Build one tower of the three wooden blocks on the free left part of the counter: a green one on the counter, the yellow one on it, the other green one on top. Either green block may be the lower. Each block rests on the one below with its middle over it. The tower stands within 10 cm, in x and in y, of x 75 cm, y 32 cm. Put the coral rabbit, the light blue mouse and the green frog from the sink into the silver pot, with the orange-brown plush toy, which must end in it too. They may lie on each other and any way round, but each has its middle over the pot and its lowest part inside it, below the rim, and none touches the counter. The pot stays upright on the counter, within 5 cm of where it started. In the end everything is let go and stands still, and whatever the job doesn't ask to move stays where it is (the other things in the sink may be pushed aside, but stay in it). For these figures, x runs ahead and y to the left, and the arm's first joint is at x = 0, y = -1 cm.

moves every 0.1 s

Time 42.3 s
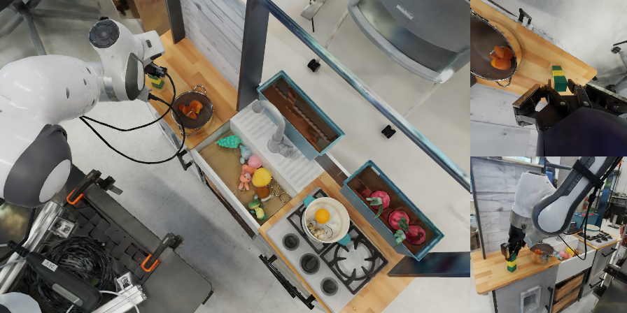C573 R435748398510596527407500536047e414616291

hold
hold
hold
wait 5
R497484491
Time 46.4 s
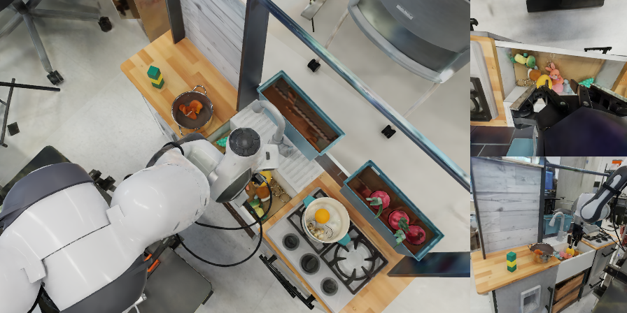C573 R507764322504600505426500567058e448617259

R501498499
R500497499
R499498499
R499498498
R499498498
R499498498
R499498498
R499498498
R499498498
R499498498
R499498498
R499498498
R499498499
R498499499
R498499499
R497499499
R497499499
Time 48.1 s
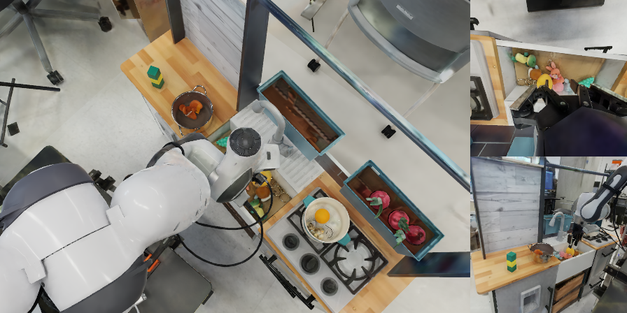C573 R508764322504600505426500568058e448617259

R498499499
hold
hold
hold
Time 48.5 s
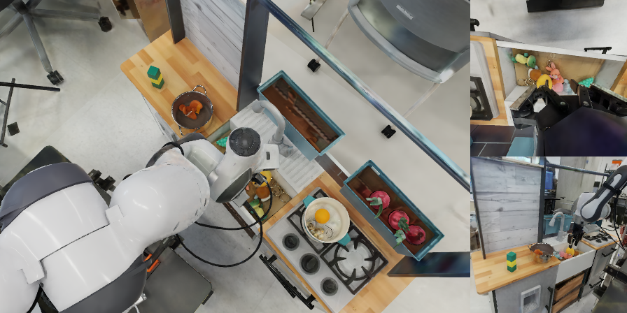C573 R507764322504600505426500567058e448617259

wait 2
R502512502499499499500
R505522505
R507535506
R510545508
R509545507
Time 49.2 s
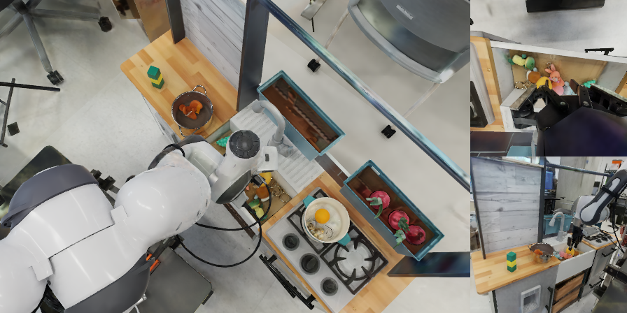C573 R506769321503600505426499567058e449621260

R508540506
R508533505
R509528506500499497500
R511526507500499497500
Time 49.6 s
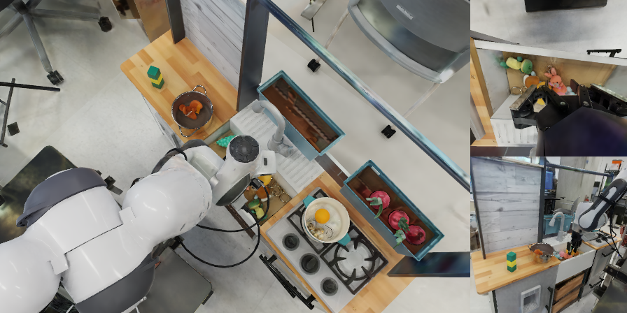C573 R506777321503600504426499567058e449628260

R511527507500500497500
R510528507500500497500
R510529507500500497500
R507526505500499497500
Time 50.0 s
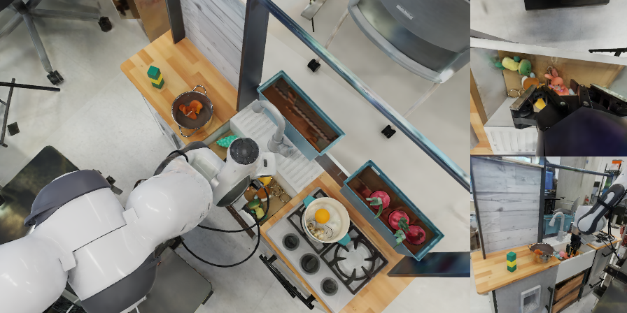C573 R506781321503600504426499567058e448633261

R505523503500499497500
R505518503500499497500
R507514505501500497500
R508511506501500496500
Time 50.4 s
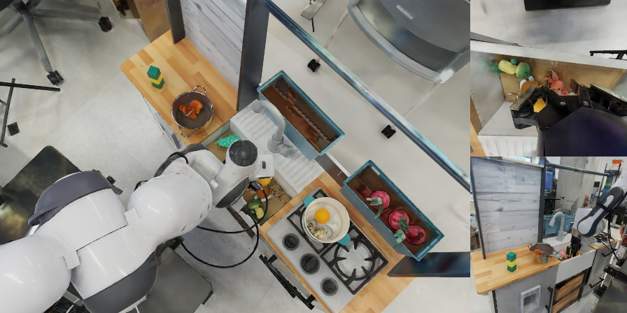C573 R505784320502600504426499567058e448635261

R509510506501500496500
R508510506501500496500
R508510506501500497500
R507509506
R506507505
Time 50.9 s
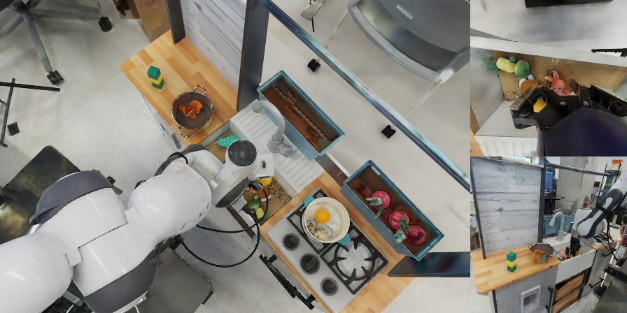C573 R506786321504600504425501567058e448637262

R505504503
R503501501
R502499500
R501498499
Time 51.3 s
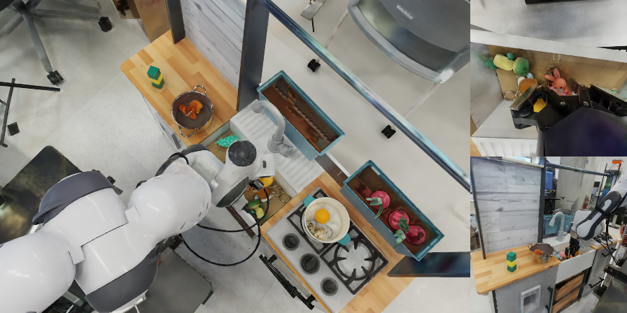C573 R508787322506600505426501567058e447639262

R500498499
R498498499
R498499499
R498499499
R498499499
R498499499
R498499499
R498499499
R498499499
R498499499
R498499499
R498499499
R498499499
R498499499500500500460
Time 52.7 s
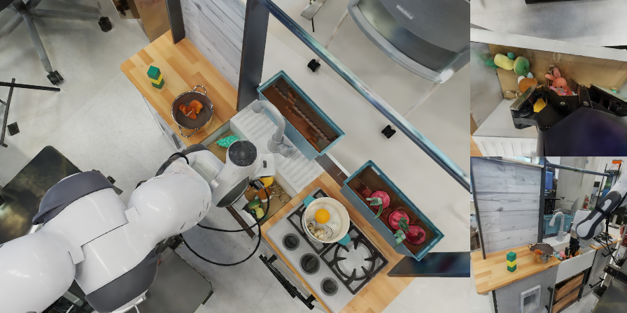C573 R508787322506600505426501567056e447639262

R498499499500500500460
R499498499500500500460
R499498499500500500460
R500497499500500500467
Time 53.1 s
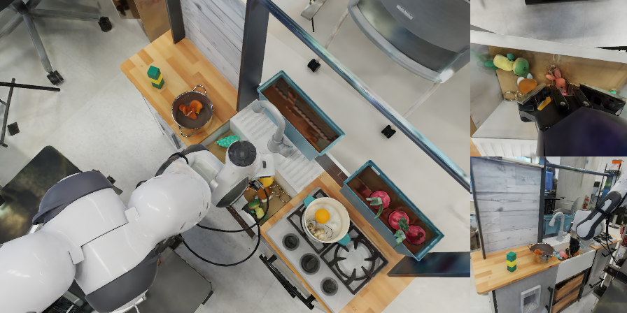C573 R507787322505600505426501567023e447639262

R500498500500500500476
R500498500500500500478
R500499500500500500478
R500500499500500500478
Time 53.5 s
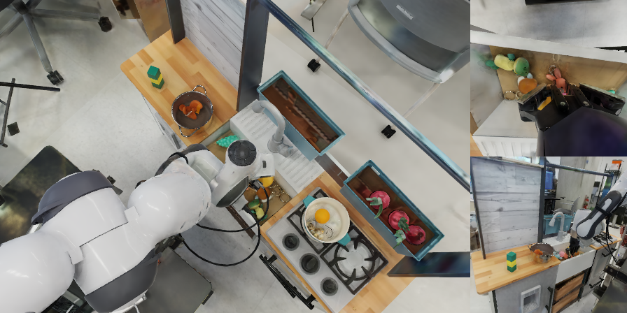C573 R507786322505600504426501567023e447638262

hold
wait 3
R496483496
R491466493
R486441489
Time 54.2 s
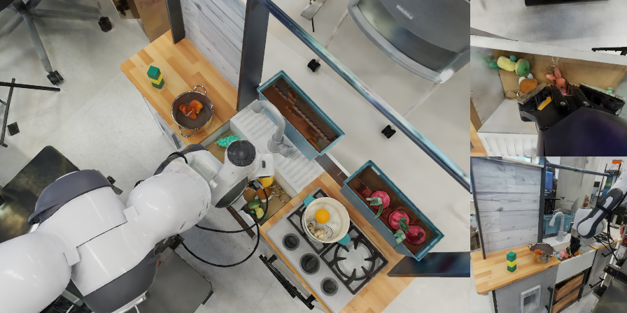C573 R506783322505600505426501567023e448633262

R482421486
R479413491498503501490
R475413498497505501490
R465425516495512504490
